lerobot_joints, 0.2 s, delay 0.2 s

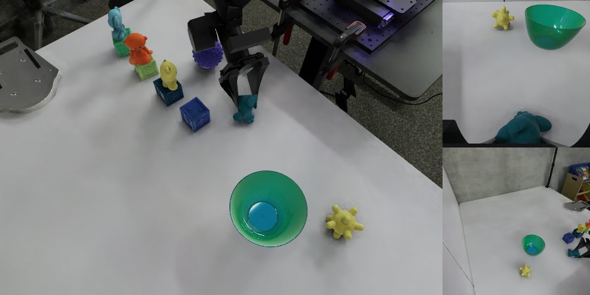R joints -21 145 85 -32 -61 -97, 427 -27 31, 30 83 -48, 95 -30 7, 47. Camera 756 258 627, -29 -34 -89, -75 66 -1
{"j1.pos": -21.1, "j2.pos": 145.3, "j3.pos": 85.0, "j4.pos": -32.2, "j5.pos": -61.4, "j6.pos": -97.3, "grip.pos": 64}

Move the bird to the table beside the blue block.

{"j1.pos": -21.2, "j2.pos": 146.0, "j3.pos": 84.9, "j4.pos": -31.2, "j5.pos": -61.3, "j6.pos": -96.9, "grip.pos": 57}
